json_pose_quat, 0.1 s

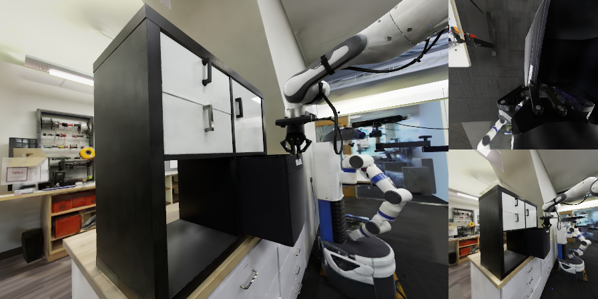R 578 -325 350, 5 -1 -100, 100 -2 5, 11. Camera 443 430 379, 57 -82 5, -82 -57 -6
{"arm": {"position": [0.578, -0.325, 0.350], "rotation": [0.021, 0.715, 0.699, 0.016], "gripper": 0.011}}

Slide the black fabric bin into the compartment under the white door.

{"arm": {"position": [0.614, -0.327, 0.348], "rotation": [0.018, 0.716, 0.698, 0.016], "gripper": 0.000}}
